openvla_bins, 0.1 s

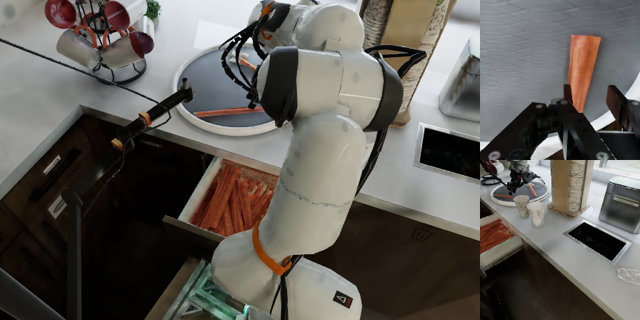R 34 -183 1155, -46 61 64, 10 76 -65, 42. Camera 855, -1 -63 -78

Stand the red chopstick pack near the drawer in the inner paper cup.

126 130 131 128 128 128 120
